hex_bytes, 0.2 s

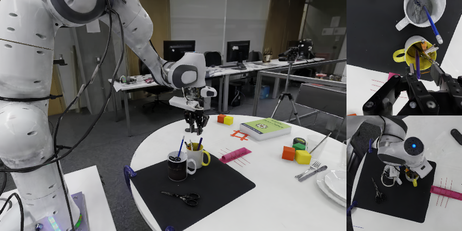R 92 393 794, 3 100 1, -69 1 73, 35. Camera 576, -1 37 93, 100 3 0

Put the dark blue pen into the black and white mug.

7A37EF8237EB80980C96A
